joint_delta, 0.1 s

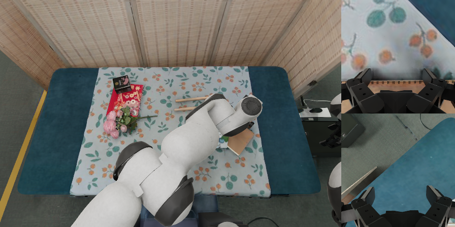R joints -22 18 -26 -119 12 135 32, 393 -682 151, 0 0 -100, -74 68 0, 84. L joints -43 63 -9 -67 18 148 -59, 538 -379 13, 24 -22 -95, -71 -70 -2, 85. Camera 194 -26 878, 41 0 -91, -3 -100 -1

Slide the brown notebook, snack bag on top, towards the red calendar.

R500500500500500500500501 L529431468390495489552500
